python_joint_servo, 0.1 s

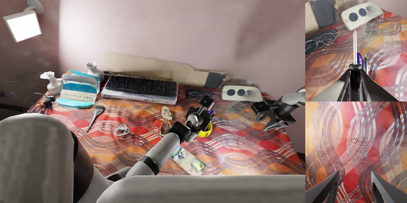R joints -37 81 -51 -94 0 -9 -60, 421 -390 166, -2 21 -98, 100 8 0, 45. L joints 5 -2 -41 -88 -9 19 -7, 518 -197 120, 63 -68 -38, -74 -68 -1, 14. Torso joints 691. Base. Camera 66 58 673, 69 0 -72, 0 -100 0
right.servo_j([-0.638, 1.410, -0.885, -1.646, -0.009, -0.152, -1.055])
right.gripper.move(0.045)
left.servo_j([0.089, -0.040, -0.724, -1.541, -0.153, 0.338, -0.122])
left.gripper.move(0.014)
torso.move(0.691)
base.move(0.000, 0.000, 0.000)

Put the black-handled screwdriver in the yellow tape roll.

right.gripper.move(0.044)
left.servo_j([0.082, -0.101, -0.694, -1.397, -0.189, 0.247, -0.132])
left.gripper.move(0.000)
